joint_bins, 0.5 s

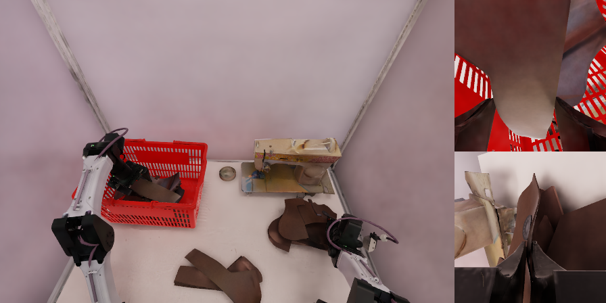R joints -26 73 26 12 7 82, 325 -448 81, 68 -46 -57, -58 13 -80, 4. L joints 5 123 131 -84 7 -58, 436 301 189, 22 -8 -97, 87 -44 24, 61. Camera -68 -22 878, 71 -2 -71, -3 -100 0

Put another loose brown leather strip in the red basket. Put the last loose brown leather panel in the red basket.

128 128 128 128 128 127 0 127 130 122 129 126 126 138
